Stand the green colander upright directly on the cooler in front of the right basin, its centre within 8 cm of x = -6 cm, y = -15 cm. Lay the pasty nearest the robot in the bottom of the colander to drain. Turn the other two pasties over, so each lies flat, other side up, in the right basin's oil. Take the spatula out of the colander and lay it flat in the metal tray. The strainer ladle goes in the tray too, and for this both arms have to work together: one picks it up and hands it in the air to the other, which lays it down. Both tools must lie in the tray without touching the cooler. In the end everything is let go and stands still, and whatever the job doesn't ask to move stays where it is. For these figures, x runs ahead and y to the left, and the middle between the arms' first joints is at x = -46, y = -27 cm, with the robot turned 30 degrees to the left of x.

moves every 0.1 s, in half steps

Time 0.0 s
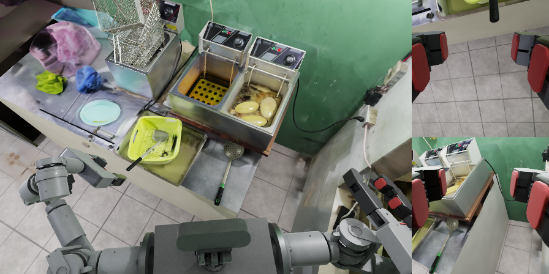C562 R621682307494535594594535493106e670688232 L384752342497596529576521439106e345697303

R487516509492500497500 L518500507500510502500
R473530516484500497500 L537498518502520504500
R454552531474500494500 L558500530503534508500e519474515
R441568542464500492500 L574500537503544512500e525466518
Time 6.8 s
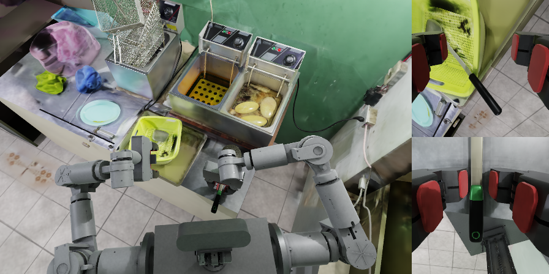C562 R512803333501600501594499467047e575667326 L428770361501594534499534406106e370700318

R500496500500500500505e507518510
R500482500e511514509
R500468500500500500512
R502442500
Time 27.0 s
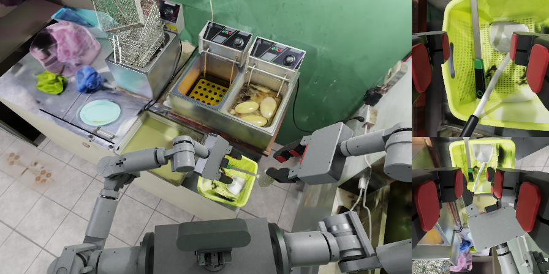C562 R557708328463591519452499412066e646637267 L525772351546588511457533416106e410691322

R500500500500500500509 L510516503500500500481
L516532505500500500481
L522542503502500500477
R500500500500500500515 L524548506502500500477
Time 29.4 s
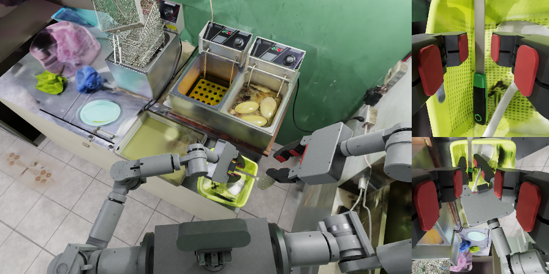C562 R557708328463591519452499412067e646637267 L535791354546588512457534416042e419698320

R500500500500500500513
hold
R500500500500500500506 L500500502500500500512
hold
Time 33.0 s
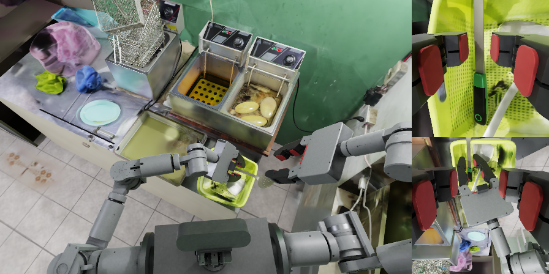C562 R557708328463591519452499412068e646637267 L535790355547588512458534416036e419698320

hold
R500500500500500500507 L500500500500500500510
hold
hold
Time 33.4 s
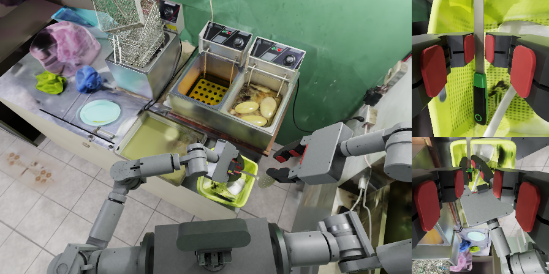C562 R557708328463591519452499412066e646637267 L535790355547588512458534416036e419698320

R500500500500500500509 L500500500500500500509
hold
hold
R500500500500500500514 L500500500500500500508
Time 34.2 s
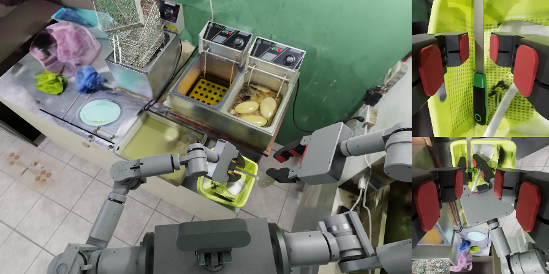C562 R557708328463591519452499412066e646637267 L535790355547588512458534416035e419698320

R500500500500500500509
L500500500500500500513
hold
R500500500500500500511
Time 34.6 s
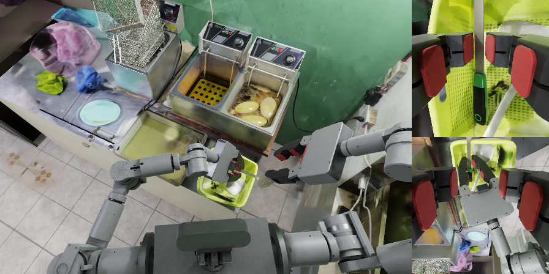C562 R557708328463591519452499412072e646637267 L535790355547588512458534416037e419698320

L500500500500500500512
hold
R500500500500500500512
L500500500500500500512
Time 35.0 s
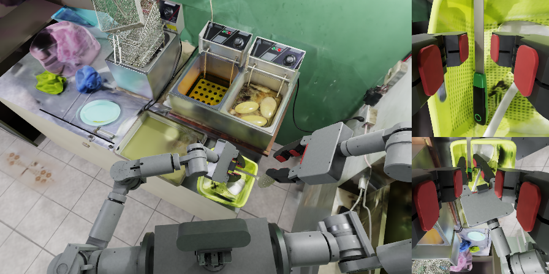C562 R557708328463591519452499412066e646637267 L535790355547588512458534416041e419698320

R500500500500500500507
hold
L500500498500500500509
R500500500500500500511
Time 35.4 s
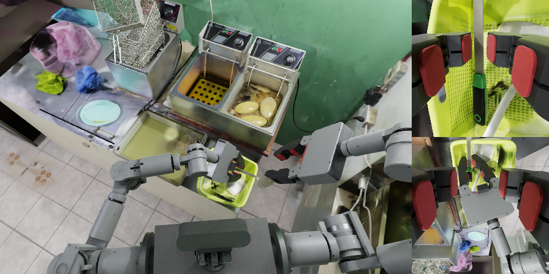C562 R557708328463591519452499412073e646637267 L535790354547588512457534416036e419698320

L500500500500500500505
L500500502500500500507
R500500500500500500512
L500500498500500500508
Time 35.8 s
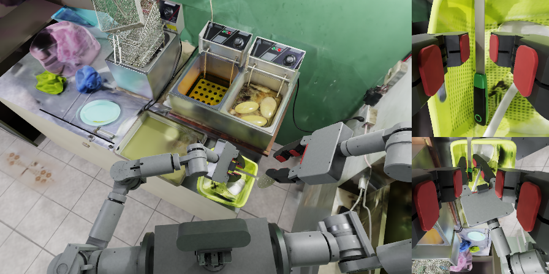C562 R557708328463591519452499412067e646637267 L535790354547588512457534416043e419698320

R500500500500500500506
hold
L500500502500500500508
R500500500500500500511 L500500500500500500505
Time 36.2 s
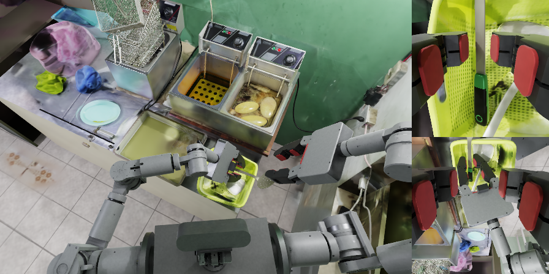C562 R557708328463591519452499412073e646637267 L535790354547588512457534416038e419698320

hold
L500500500500500500508
R500500500500500500513
hold
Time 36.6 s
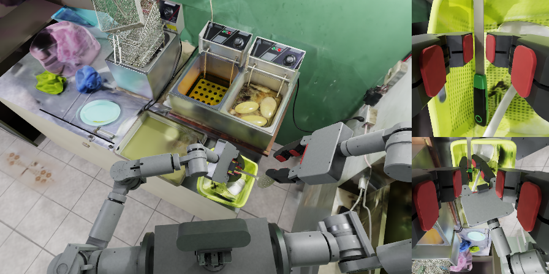C562 R557708328463591519452499412066e646637267 L535790354547588512457534416036e419698320

R500500500500500500505 L500500500500500500509
R500500500500500500505
hold
R500500500500500500511 L500500500500500500509
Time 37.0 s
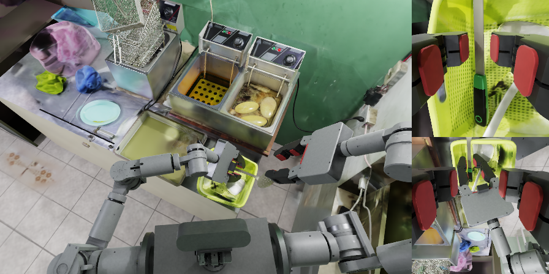C562 R557708328463591519452499412074e646637267 L535790354547588512457534416044e419698320

hold
hold
R500500500500500500512 L500500500500500500510
hold
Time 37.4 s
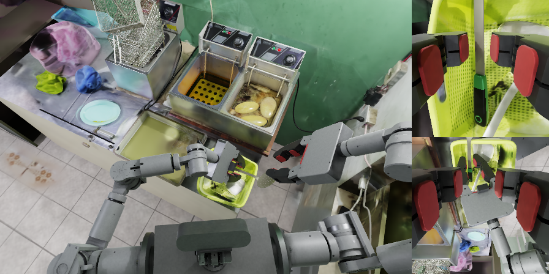C562 R557708328463591519452499412066e646637267 L535790354547588512457534416036e419698320

R500500500500500500507
L500500500500500500508
hold
R500500500500500500510
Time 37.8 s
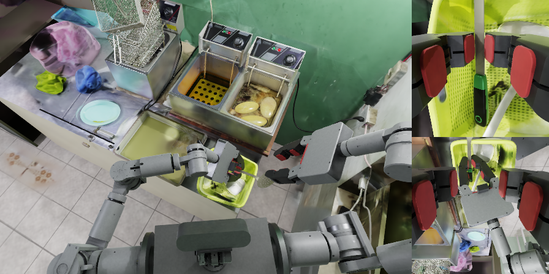C562 R557708328463591519452499412073e646637267 L535790354547588512457534416035e419698320

L500500500500500500514
hold
R500500500500500500512 L500500500500500500506
L500498500500500500517
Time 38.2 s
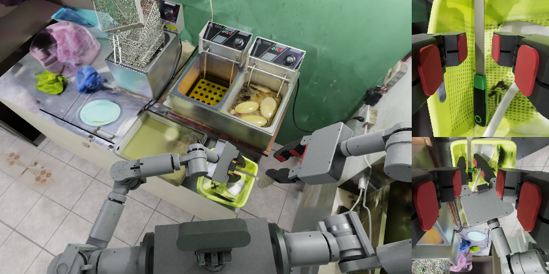C562 R557708328463591519452499412066e646637267 L535790354547588512457534416041e419699320

L504506500
R500500500500500500506 L508514499500500500509
L510518499
R500500500500500500511 L510518497e508494499
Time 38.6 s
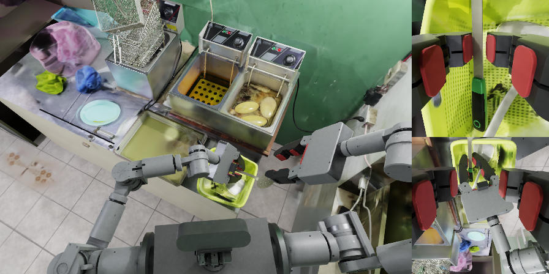C562 R557708328463591519452499412074e646637267 L536794354546588512457534416040e420699320

L508516499500500500513e506492498
L508516497
R500500500500500500513 L506508498500500500460
L502502500500500500469
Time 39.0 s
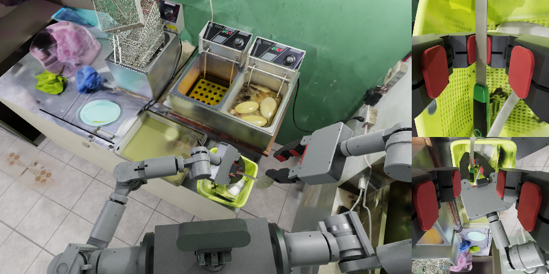C562 R557708328463591519452499412066e646637267 L538796353546588512457534416006e421699319

hold
R500500500500500500508
L500498500
R500500500500500500510 Le500484500
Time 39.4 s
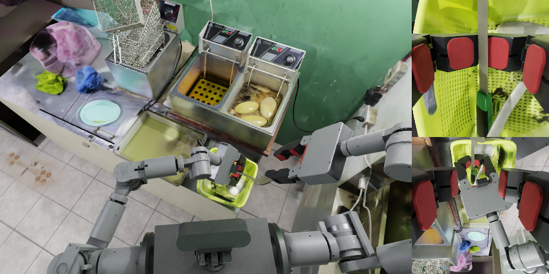C562 R557708328463591519452499412074e646637267 L538796353546588512457533416001e421699319

Le500484500
hold
R500500500500500500514 L510482499
L520468497
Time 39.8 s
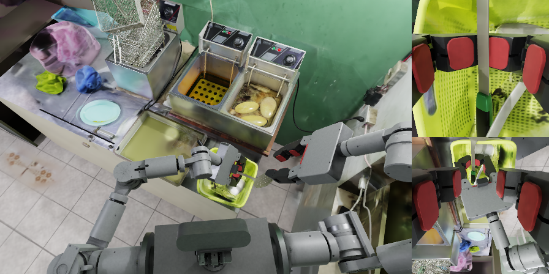C562 R557708328463591519452499412065e646637267 L539795353546588512457533416001e422697319

R500500500500500500505 L522450495
R500500500500500500509 L520438495
L506426498504500500500
R502500500500500500509 L496422500
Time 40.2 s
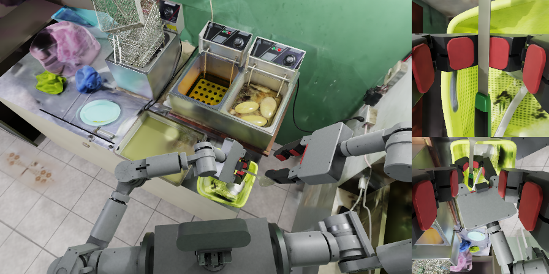C562 R557708328463591519452499412074e646637267 L542781352546588512457535417001e426689317

L490420503504500500500
L488422505504500500500e493436492
R500500500500500500511 L492438503504500500500e497442490
L496454500
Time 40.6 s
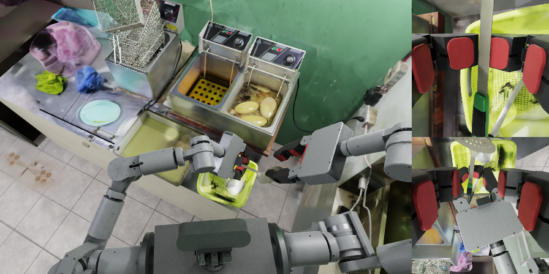C562 R557708328463591519452499412064e646637267 L540767353546588515457537418001e424680316

L498476502
R500500500500500500512 L500494500
hold
R500500500500500500506
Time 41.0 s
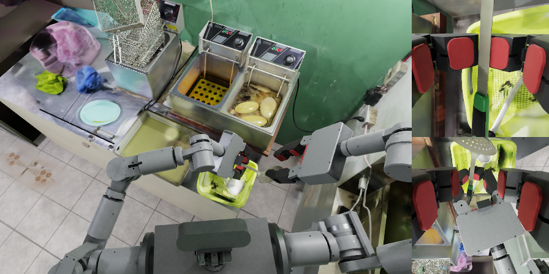C562 R557708328463591519452499412072e646637267 L540766353546588515457537418001e424678316

R500500500500500500505
hold
R500500500500500500509
hold
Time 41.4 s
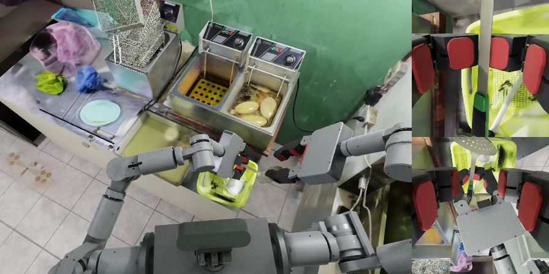C562 R557708328463591519452499412064e646637267 L539766353546588515457536418001e424678316

hold
R500500500500500500514
hold
R500500500500500500506
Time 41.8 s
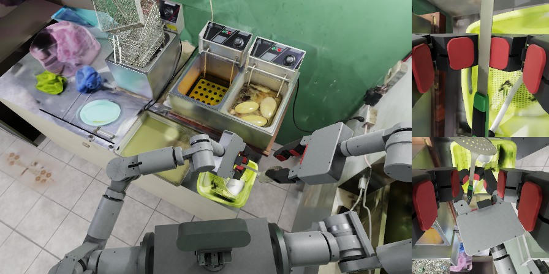C562 R557708328463591519452499412072e646637267 L539766353546588515457536418001e424678316

R500500500500500500505
hold
R500500500500500500509
hold
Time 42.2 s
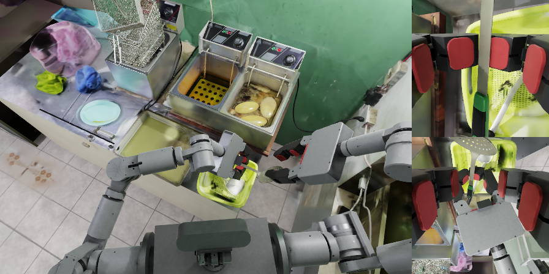C562 R557708328463591519452499412065e646637267 L539766353546588515457536418001e424678316

hold
R500500500500500500513
hold
R500500500500500500505
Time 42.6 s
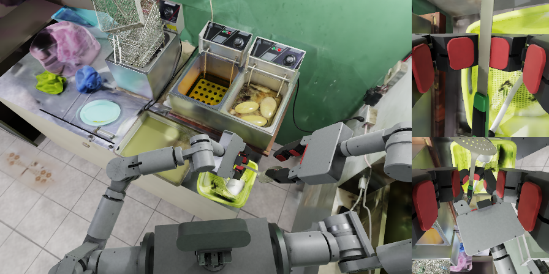C562 R557708328463591519452499412071e646637267 L539766353546588515457536418001e424678316

R500500500500500500507
hold
R500500500500500500510
hold
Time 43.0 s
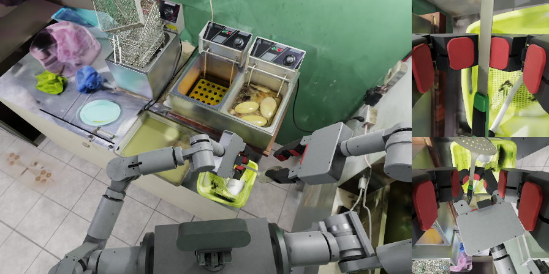C562 R557708328463591519452499412066e646637267 L539766353546588515457536418001e424678316

hold
R500500500500500500512
hold
R500500500500500500508
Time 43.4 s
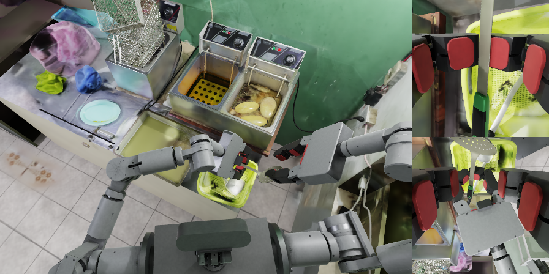C562 R557708328463591519452499412073e646637267 L539766353546588515457536418001e424678316

hold
hold
R500500500500500500512
hold
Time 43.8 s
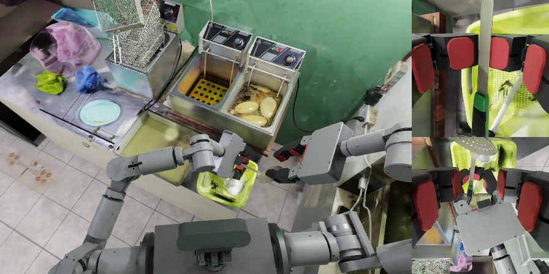C562 R557708328463591519452499412065e646637267 L539766353546588515457536418001e424678316

hold
R500500500500500500511
hold
R500500500500500500510
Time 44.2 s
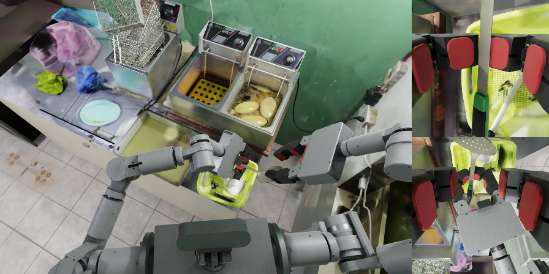C562 R557708328463591519452499412074e646637267 L539766353546588515457536418001e424678316

hold
hold
R500500500500500500512
hold
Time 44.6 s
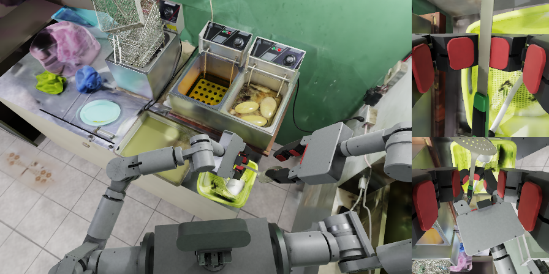C562 R557708328463591519452499412065e646637267 L539766353546588515457536418001e424678316

hold
R500500500500500500512
hold
R500500500500500500507
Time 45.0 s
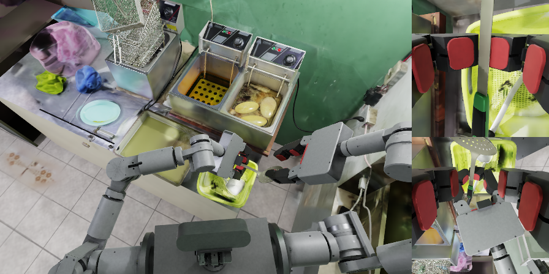C562 R557708328463591519452499412074e646637267 L539766353546588515457536418001e424678316

hold
hold
R500500500500500500512
hold
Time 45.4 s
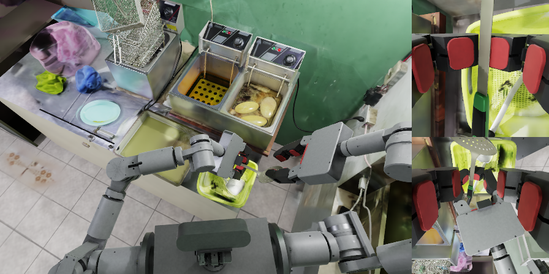C562 R557708328463591519452499412066e646637267 L539766353546588515457536418001e424678316

hold
R500500500500500500509
hold
R500500500500500500508
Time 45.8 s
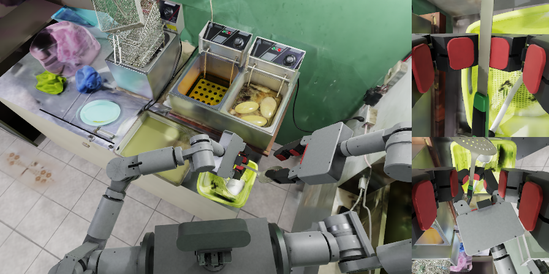C562 R557708328463591519452499412074e646637267 L539766353546588515457536418001e424678316

hold
hold
R500500500500500500510
R500500500
